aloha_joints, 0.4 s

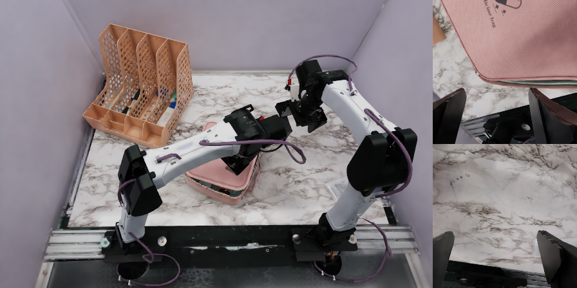R joints 11 103 91 -66 0 -6, 338 -241 150, 18 5 -98, 27 -96 0, 88. L joints -64 113 110 -83 -25 -18, 216 21 193, 42 14 -90, -61 -68 -40, 68. Camera -114 44 854, 49 -1 -87, -1 -100 0
[-1.113, 1.965, 1.916, -1.449, -0.440, -0.306, 0.77, 0.185, 1.793, 1.581, -1.157, -0.007, -0.101, 0.99]

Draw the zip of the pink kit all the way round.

[-0.715, 1.635, 1.566, -1.245, 0.189, 0.424, 0.60, 0.242, 1.790, 1.571, -1.159, 0.003, -0.053, 1.00]
